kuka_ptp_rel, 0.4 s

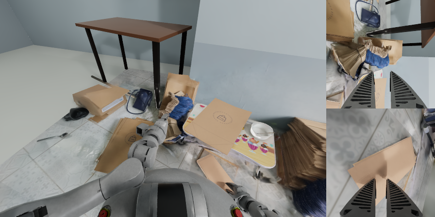R joints -67 3 35 -67 -106 29 9, 340 -384 47, 60 -2 -80, 80 -3 60, 28. L joints 41 35 58 -118 -115 -44 25, 571 5 427, 87 -28 -40, 38 -12 92, 43. Base. Camera 45 26 975, 75 0 -66, 0 -100 0

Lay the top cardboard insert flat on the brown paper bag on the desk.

R: PTP_REL {A1 -2.25, A2 0.65, A3 0.63, A4 -4.15, A5 1.00, A6 1.28, A7 1.98}
R: GRIP(29.8)
L: GRIP(44.1)
